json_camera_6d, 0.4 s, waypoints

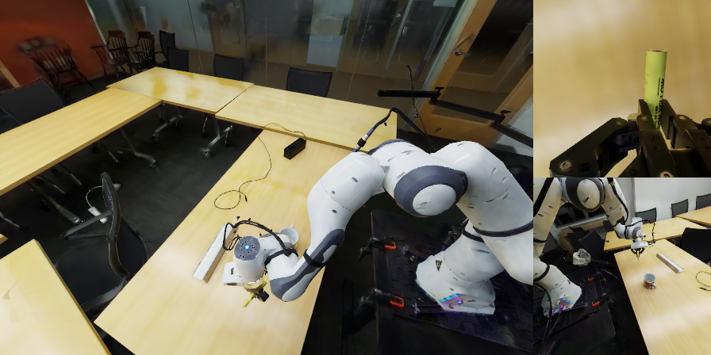R -44 432 803, 2 72 70, 72 47 -50, 15. Camera 978, -1 -71 -70
{"arm": {"position": [-0.044, 0.432, 0.803], "rotation": [0.691, -0.515, 0.508, 0.723, 0.472, -0.505], "gripper": 0.015}}

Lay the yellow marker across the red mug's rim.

{"arm": {"position": [0.050, 0.294, 0.880], "rotation": [0.957, -0.218, 0.193, 0.290, 0.669, -0.684], "gripper": 0.000}}
